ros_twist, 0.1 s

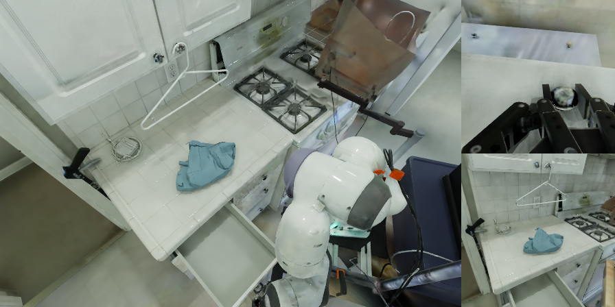R 229 357 -136, 34 -36 -87, 49 86 -17, 31. Camera 314 468 955, 15 -53 -84, -96 -27 0

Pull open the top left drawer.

twist: {linear: {x: 0.000, y: 0.000, z: 0.000}, angular: {x: 0.00, y: 0.00, z: 0.00}}
gripper: {position: 0.000}
